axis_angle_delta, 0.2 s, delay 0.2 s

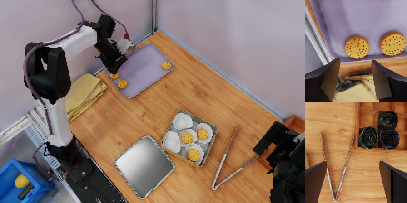R 468 -196 273, 82 -7 -57, 5 -98 19, 86. L 385 495 64, 28 -8 -96, -24 -97 1, 53. Camera 156 2 764, 31 30 -90, 71 -71 0

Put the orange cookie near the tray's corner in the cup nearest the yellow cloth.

right position: 0.0 0.0 0.0; rotation: 0.02 -0.77 -0.64 0.1
left position: 0.7 0.4 -1.6; rotation: 0.05 -0.18 0.98 9.1; gripper: 6.4
